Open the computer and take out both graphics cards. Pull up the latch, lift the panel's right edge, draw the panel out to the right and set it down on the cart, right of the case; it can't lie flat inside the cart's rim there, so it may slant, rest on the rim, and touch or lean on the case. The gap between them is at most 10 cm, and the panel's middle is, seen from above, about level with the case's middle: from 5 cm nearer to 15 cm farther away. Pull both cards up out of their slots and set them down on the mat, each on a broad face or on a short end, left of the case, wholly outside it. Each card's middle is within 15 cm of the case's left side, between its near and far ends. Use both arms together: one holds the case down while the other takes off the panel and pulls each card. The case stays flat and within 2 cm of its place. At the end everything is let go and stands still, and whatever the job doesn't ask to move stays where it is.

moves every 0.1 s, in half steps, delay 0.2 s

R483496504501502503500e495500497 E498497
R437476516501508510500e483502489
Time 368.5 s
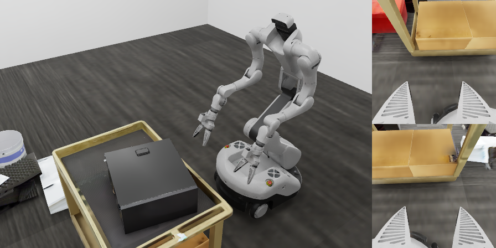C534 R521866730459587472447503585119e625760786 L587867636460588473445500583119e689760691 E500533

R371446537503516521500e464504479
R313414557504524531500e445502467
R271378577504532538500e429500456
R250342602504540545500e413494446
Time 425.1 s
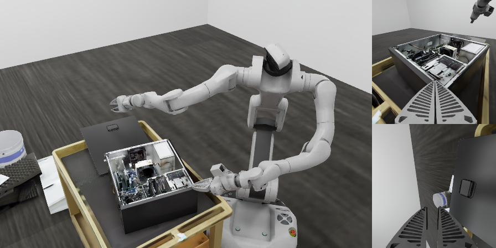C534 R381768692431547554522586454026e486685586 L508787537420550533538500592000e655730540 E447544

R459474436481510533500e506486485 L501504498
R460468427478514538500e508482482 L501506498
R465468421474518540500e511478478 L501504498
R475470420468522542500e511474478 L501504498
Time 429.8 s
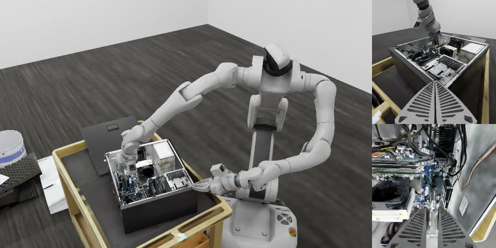C534 R420803580477588541409496459026e497670570 L508787537420550533538500592000e655730540 E447544

R497518505 L501504498
R499518506 L501504498
R500514504 L501504498
R497512505 L501504498
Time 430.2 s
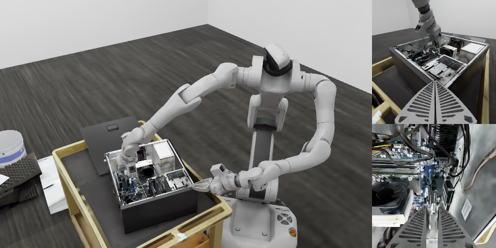C534 R419806581477588542409496459026e496673571 L508787537420550533538500592000e655730540 E447544

R497512505 L501504498
R500512504 L501504498
R499512502 L501504498
R499510502 L501506498
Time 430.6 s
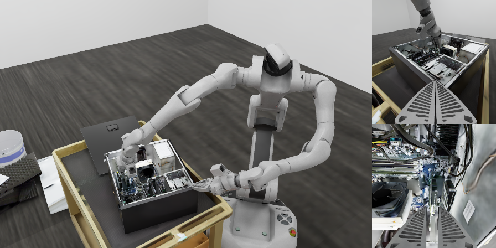C534 R419808582477588542409496459026e496675571 L508787537420550533538500592000e655730540 E447544

R499510502 L501504498
R500508500 L501504498
R502508501 L501504498
R502508501 L501504498
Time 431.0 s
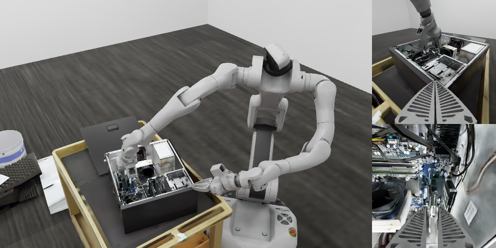C534 R418809583477588542409496459026e495676572 L508787537420550533538500592000e655730540 E447544

R500508500 L501504498
R500508500 L501506498
R500510500 L501506498
R501510498 L501504498
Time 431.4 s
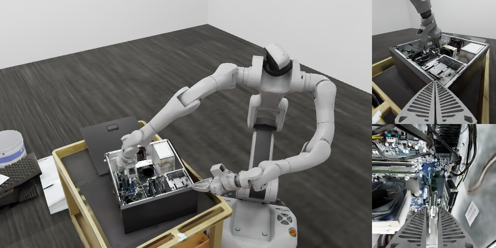C534 R418810584477588542409496459026e495677572 L508787537420550533538500592000e655730540 E447544

R501508498 L501504498
R501508498 L501504498
R501508498 L501504498
R503508499 L501506498
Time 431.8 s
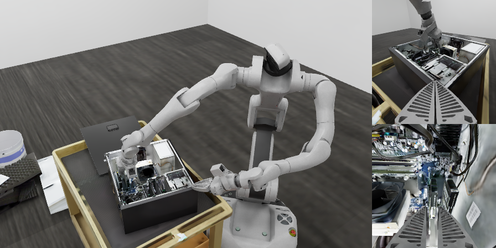C534 R417811584477588542409496459026e495678572 L508787537420550533538500592000e655730540 E447544

R503508499 L501506498
R501508498 L501504498
R501508498 L501504498
R502506497 L501504498
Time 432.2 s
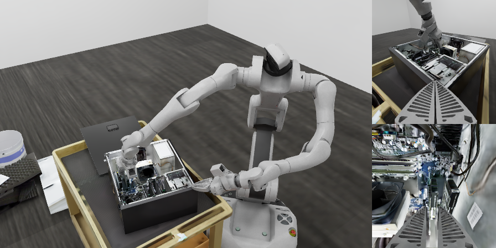C534 R417812584477588542409496459026e495679573 L508787537420550533538500592000e655730540 E447544

R502504497500500500474 L501504498
R502504497500500500474 L501504498
R502504497500500500484 L501506498
R502502497500500500485 L501504498
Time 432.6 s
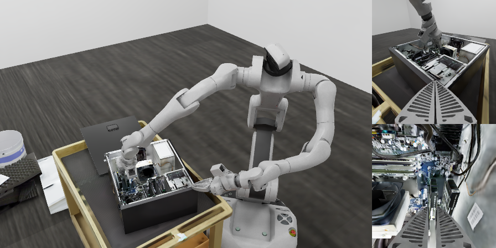C534 R417812585477588542409496459016e494679573 L508787537420550533538500592000e655730540 E447544

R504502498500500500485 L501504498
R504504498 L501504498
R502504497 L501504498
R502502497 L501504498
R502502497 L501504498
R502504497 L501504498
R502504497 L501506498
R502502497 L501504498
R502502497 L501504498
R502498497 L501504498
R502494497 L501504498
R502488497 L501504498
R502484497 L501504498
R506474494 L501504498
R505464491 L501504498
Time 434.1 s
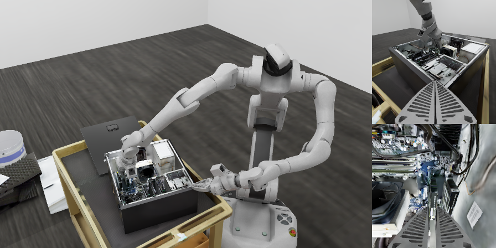C534 R417811585477588542409495460016e495677572 L508787537420550533538500592000e655730540 E447544

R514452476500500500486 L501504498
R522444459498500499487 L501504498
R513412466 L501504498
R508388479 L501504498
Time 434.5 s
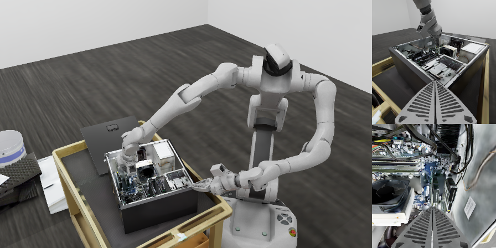C534 R420804582478588542409496460000e496671571 L508787537420550533538500592000e655730540 E447544

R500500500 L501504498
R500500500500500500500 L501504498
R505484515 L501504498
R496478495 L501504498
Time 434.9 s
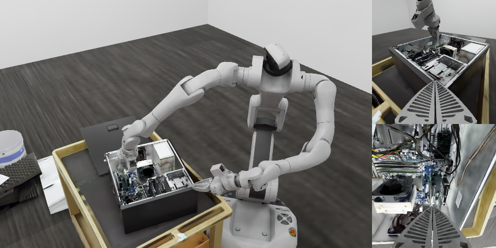C534 R422794579477588541409495460000e499662570 L508787537420550533538500592000e655730540 E447544

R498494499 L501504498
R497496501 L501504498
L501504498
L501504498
